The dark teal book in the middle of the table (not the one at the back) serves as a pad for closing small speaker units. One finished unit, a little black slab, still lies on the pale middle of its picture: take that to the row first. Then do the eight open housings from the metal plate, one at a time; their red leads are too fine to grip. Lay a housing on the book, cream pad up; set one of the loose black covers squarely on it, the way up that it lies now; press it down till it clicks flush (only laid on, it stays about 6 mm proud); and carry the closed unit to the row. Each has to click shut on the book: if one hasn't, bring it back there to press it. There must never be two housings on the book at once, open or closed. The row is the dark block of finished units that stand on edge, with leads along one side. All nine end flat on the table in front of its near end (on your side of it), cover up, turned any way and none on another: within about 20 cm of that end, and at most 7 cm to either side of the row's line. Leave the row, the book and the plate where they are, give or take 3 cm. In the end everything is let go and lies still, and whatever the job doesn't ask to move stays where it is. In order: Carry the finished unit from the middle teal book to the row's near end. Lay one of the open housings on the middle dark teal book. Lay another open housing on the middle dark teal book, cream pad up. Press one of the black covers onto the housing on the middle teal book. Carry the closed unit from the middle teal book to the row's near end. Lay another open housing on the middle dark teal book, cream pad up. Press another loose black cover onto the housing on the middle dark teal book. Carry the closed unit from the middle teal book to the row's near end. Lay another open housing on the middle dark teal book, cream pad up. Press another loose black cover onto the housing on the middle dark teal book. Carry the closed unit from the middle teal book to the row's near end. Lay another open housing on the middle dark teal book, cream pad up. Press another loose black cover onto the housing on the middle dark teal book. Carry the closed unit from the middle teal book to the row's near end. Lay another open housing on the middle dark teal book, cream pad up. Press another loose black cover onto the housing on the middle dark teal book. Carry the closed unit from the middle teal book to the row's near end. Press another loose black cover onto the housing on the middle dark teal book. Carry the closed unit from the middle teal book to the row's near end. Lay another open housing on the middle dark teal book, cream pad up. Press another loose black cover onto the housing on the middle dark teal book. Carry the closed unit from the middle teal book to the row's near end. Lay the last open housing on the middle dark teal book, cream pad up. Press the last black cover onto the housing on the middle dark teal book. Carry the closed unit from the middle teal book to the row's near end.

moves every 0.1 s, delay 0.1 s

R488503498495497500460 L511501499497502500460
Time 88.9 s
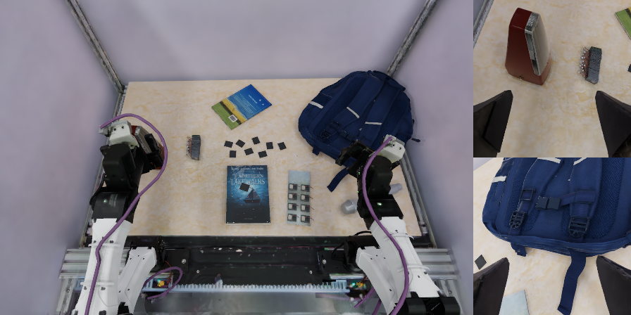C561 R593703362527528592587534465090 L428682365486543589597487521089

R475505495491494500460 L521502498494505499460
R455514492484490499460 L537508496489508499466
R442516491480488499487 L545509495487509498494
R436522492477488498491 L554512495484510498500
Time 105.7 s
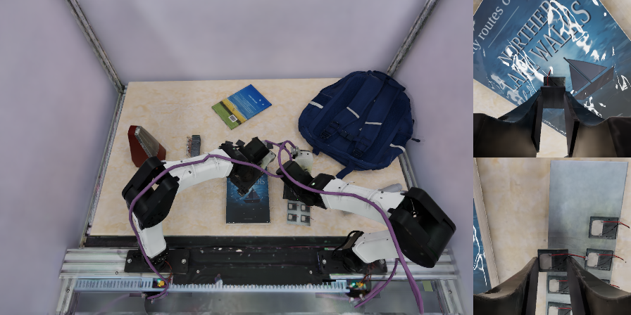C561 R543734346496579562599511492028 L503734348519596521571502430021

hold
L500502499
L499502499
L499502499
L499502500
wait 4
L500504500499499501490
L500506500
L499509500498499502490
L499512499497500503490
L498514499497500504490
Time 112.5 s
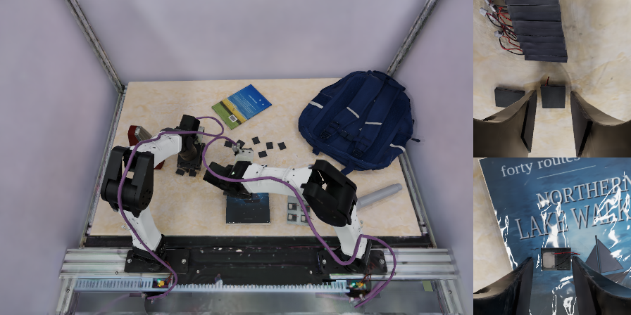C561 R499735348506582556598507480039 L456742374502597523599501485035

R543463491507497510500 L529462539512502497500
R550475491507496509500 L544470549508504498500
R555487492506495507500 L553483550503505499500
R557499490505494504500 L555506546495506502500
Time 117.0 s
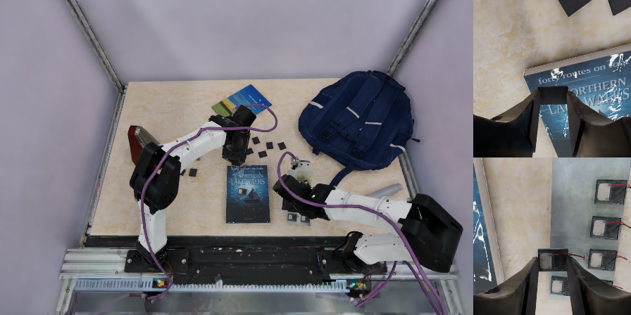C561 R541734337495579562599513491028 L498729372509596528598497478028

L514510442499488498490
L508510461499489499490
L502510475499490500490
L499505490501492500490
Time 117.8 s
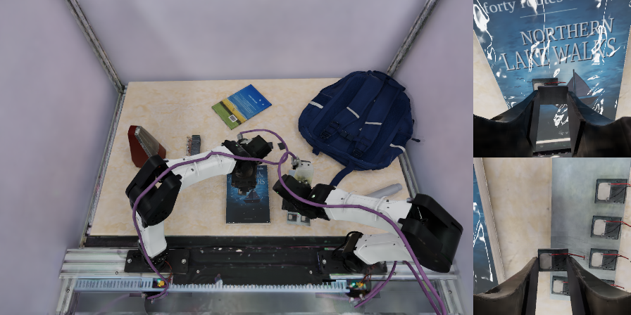C561 R541734337495579562599514490028 L504733352506597525599497489028

L495501499
L496499499
L499496501
L500496501
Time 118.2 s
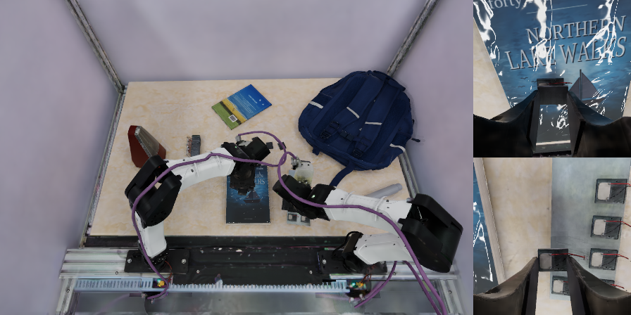C561 R541734337495578562599513490028 L502734351504597525600498490028

L500498501
hold
L500502499
hold
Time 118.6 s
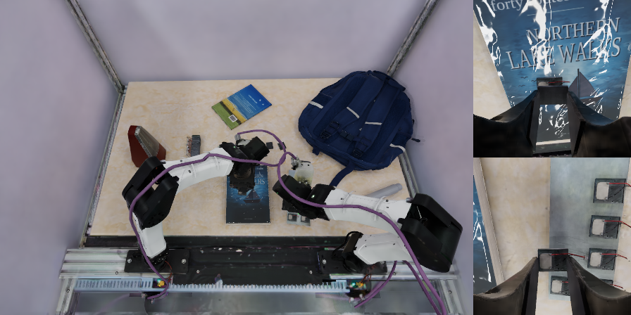C561 R542734337496579562599513490028 L503733352506596527600497491028

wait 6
L498504498499500501490
L497506497498500502490
L497509497497500503490
L496512497497500504490
L496514496496500504490
L496515496496500504490
L496514496496500504490
L496513496496500504490
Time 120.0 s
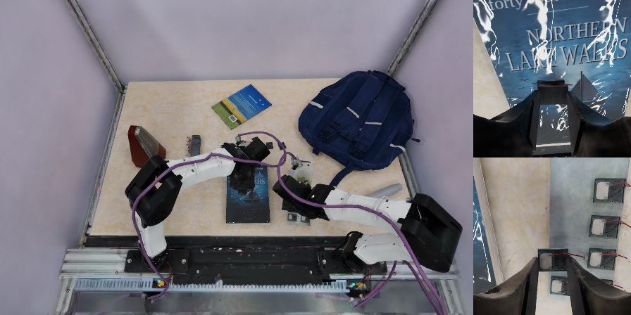C561 R542734337496579562599513490028 L502736351503597525600499491028

L495514496496500504490
L495515496496500504490
L495516495496500505490
L494518495495500505490
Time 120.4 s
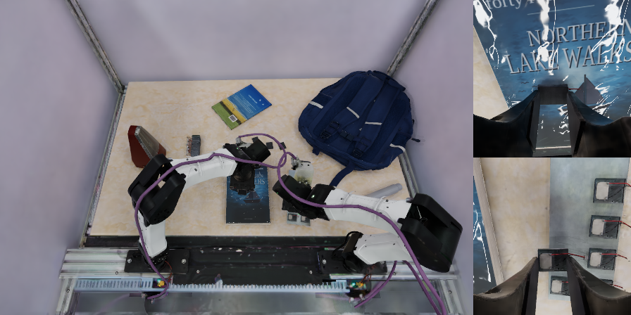C561 R542734337496579562599513490028 L502738351502597524600501491028

L494517495495500505490
L494519494495500505490
L495515495496500505514
L496511496497500504500
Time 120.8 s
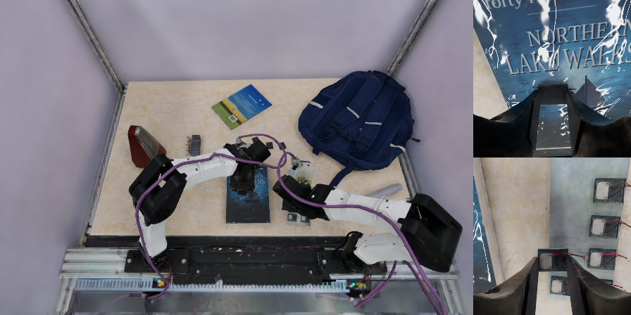C561 R542734337496579562599513490028 L502738351501597524600501491028

L497504498498500502489
L499495500500500499479
L501485501502500496483
L503476503504500494490
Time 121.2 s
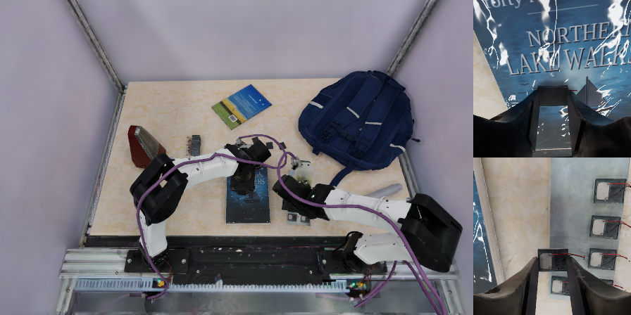C561 R541734337496579562599513490028 L501739351500597523600502491028

L502477502504500494490
L502481502503500495490
L500490500
L499497499
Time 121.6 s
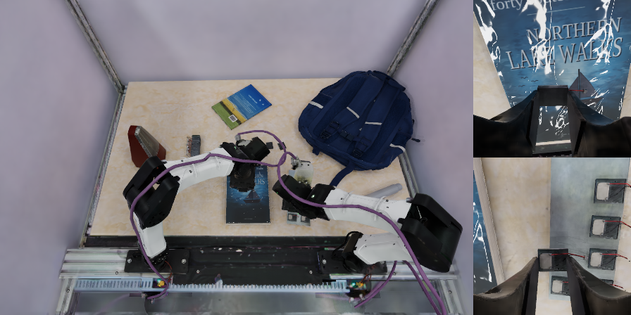C561 R541734337496579562599513490028 L503733352505596527600497491028

L499498499
L499498499
L499498499
L499498499
L499497499
L500497499
L500498499
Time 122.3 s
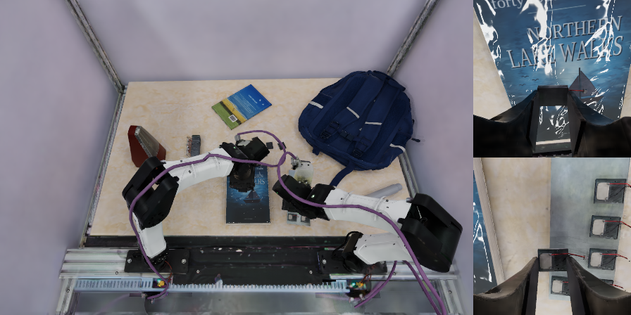C561 R541734337496579562599513490028 L502733351505596527600497491028

hold
hold
hold
R489492504501501503490 L490496502501502500490
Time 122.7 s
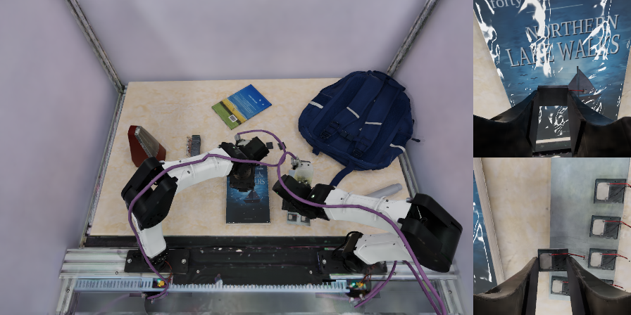C561 R541734337496579562599513490028 L503732351506596527599496491028

R478483507502501506490 L481491505503503498490
R462483511501502505490 L464491509504505498490
R453488511499504502490 L454491515506506497490
R446497511496506498490 L446496518507509498490
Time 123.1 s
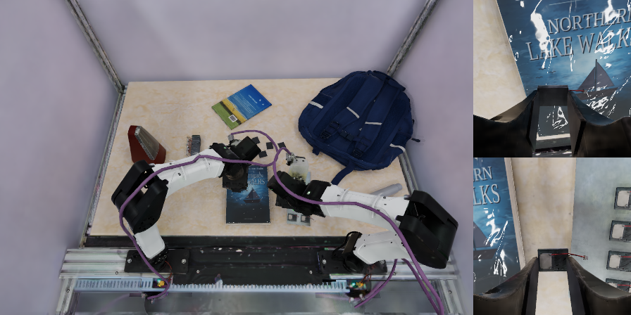C561 R533729340492577563598517491028 L495731351507596527599496489028

R444502511495507496490 L441501519507512500490
R445502512496508496490 L438504520507514501490
R447502513497508495490 L437504522508515502490
R456506510497508494490 L438509521506516503490
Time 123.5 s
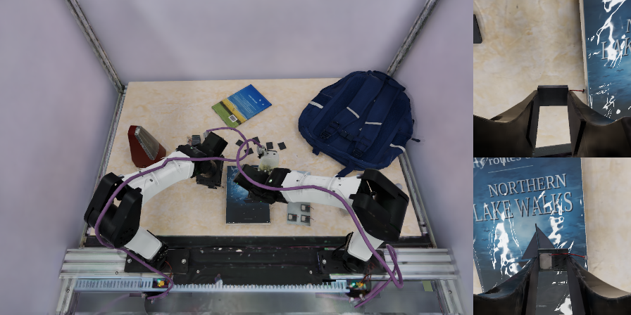C561 R512729345495580560598515488028 L474731355508595530599497485028

R463509508497507493490 L439514518503517504490
R481513504497506492490 L446520515499517505490
R493513501497505492490 L452524511497516504490
R506515498497504492490 L468522508496515503490
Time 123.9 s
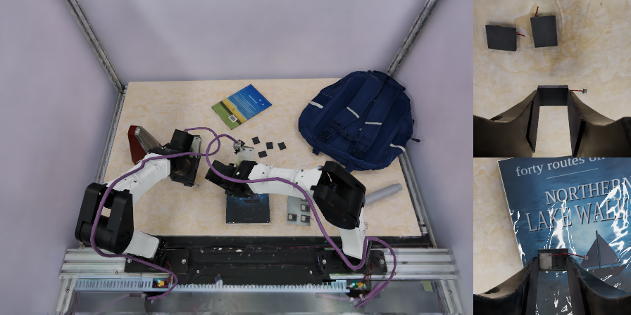C561 R497731349500581558598512483028 L453735359506595531597501477028

R511516497497503492490 L480522505495512502490
R511516497498502493490 L493520502495510501490
R510515497498502494490 L499518501495507500490
R508510498499501495514 L501517500495504500490
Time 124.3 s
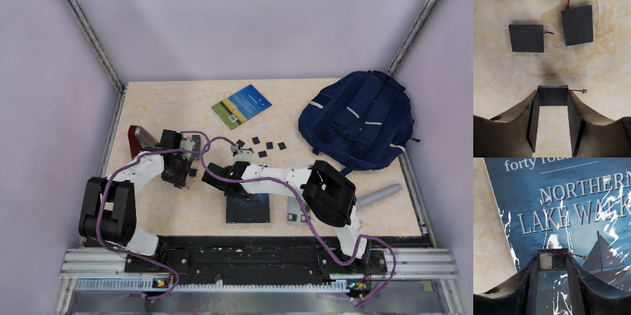C561 R497735348506583556598506481028 L445740359506597525595503468028

R508508499499501496512 L500517499495502500490
R507505499499501497510 L500514500497501499514
R508503499500501497500 L500511502498501499511
R507499499500501498500 L501507503499501499509
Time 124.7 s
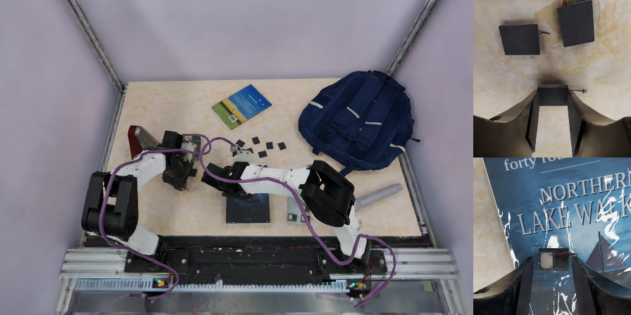C561 R497735348506583556598506481039 L445742357505598521594502466034

R506494500501502499500 L501504505500501499500
R514479497503501504500 L502499507502500498500
R521464493505501509500 L502495509504500498500
R538464485506501510500 L512484519508501497500
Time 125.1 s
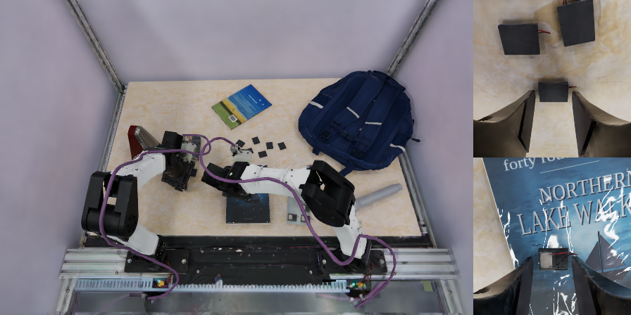C561 R498734348505583556598506481039 L445743357505598521594502465039

R548469480506500510500 L521474529512502496500
R556486476505500508500 L536470542512504496500
R562501473504499506500 L548469552512505496500
R563512472503499504500 L557477558507505496500
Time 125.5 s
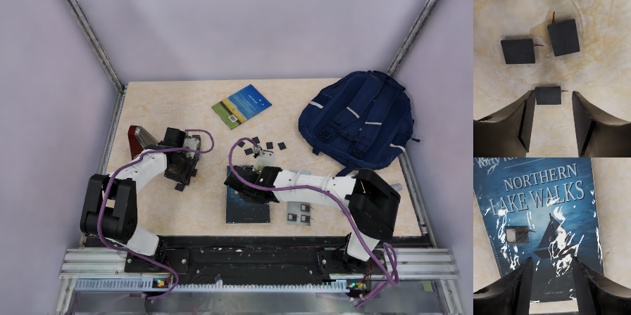C561 R512725341498580560597516482039 L451737363509595529593503462039

R562516472503499503500 L559491554501504498500
R557523475501498498500 L561502553497504500500
R554532475498498494500 L564504552496504501500
R542532481497498491500 L565503553497504501500
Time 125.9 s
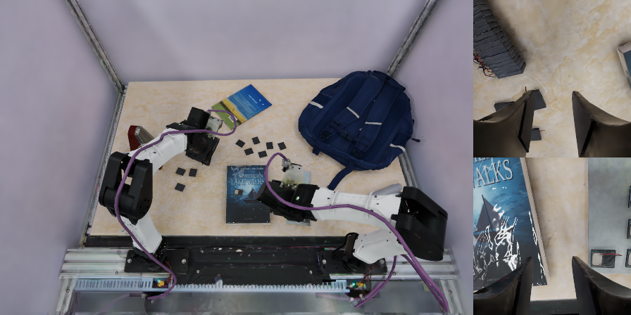C561 R531729331496579561597519482039 L470732379515594531589501454039

R533529485497498490500 L564502552497504502500
R520518492498498494500 L557504546496504502500
R513512495499498496500 L551508540495504503500
R511510496499498497500 L539517528493503504500
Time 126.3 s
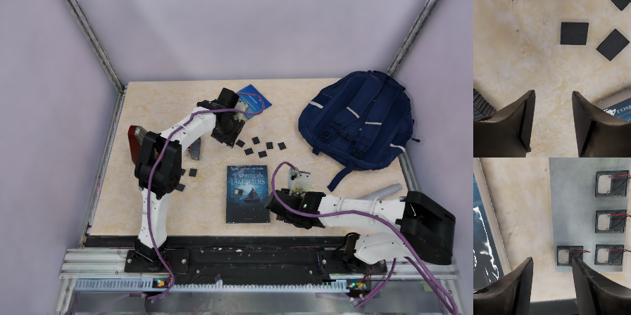C561 R539735327500581559598512483039 L492731396517594530585501448039

R509508497 L529524519492502505500
R509508497 L517527507491501506500
R510508497 L509526500492500506500
R509507497 L503519496494500504500
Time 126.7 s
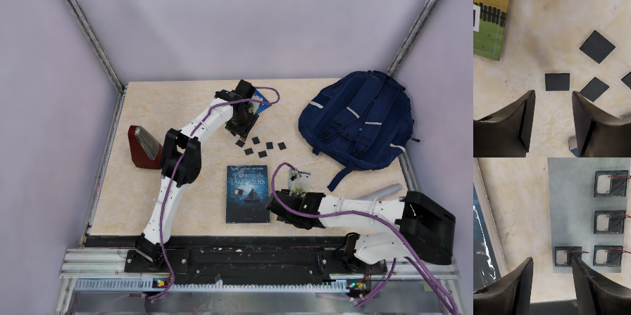C561 R540736327501581559598511484039 L502736404516595525584501445039

R505503499 L501512497496499503500
L502507500
L503506502
L503508502
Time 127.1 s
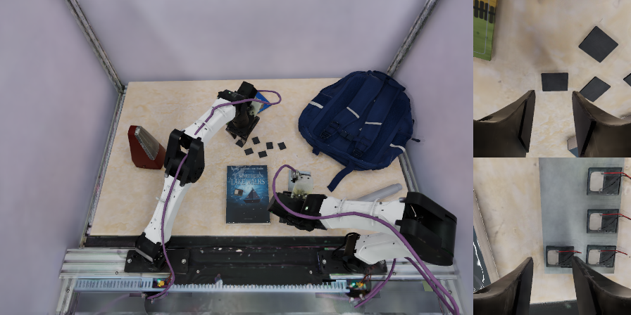C561 R541737326501581558598509485039 L501738402514597522583501445039

L503509502
L503508502
L502505502
L502501501
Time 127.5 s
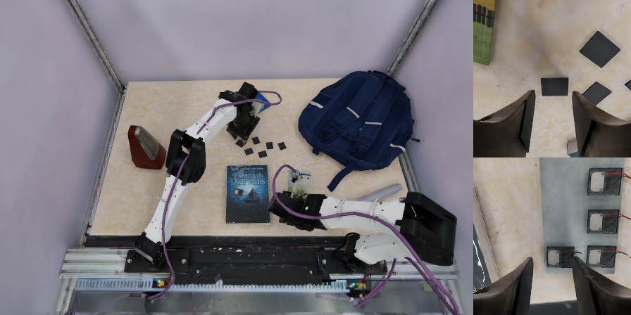C561 R541737326501581558598510485039 L502740403513597521584501445039

L501498501
L500498501
hold
hold
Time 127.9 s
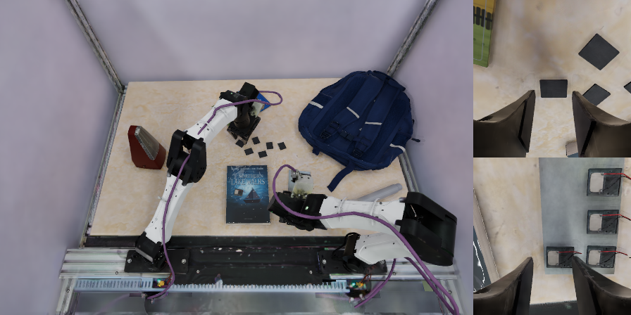C561 R541737326501581558598510485039 L502740403513597521584501446039

hold
R501504498499501498500 L499505498
R501507497498501496500 L498510497498500501500
R503511496497501495500 L498513496
R505513496497501493500 L499513497498500501500
R504510497498501495500 L498518496497500502500
R503509497498501495500 L498522495496500502500
